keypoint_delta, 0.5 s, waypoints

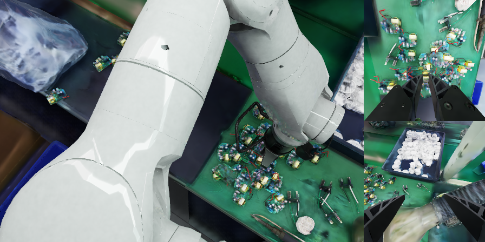R 556 576 12, 18 83 52, 94 1 -33, 89. L 231 730 207, 0 100 1, -55 1 -84, 19. Camera 805, 0 93 37, 100 0 0

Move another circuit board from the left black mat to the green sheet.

L537534481511499514491500483
